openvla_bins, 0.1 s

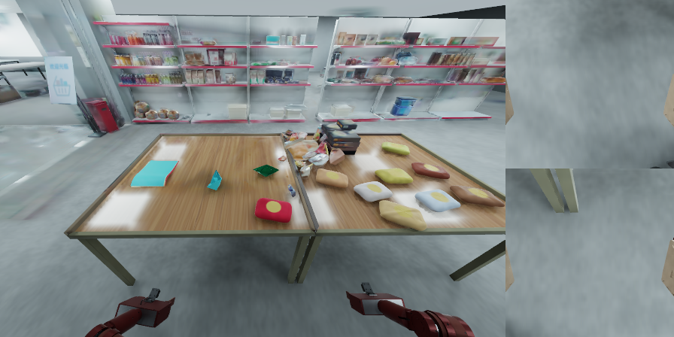R 423 504 684, 0 41 91, 100 -1 0, 74. L -352 513 670, 10 37 93, 99 7 -13, 74. Base. Head 0 36. Camera 773, 0 -80 -59

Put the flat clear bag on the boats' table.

131 121 122 128 128 128 254 142 123 121 129 138 136 255 128 128 128 128 128
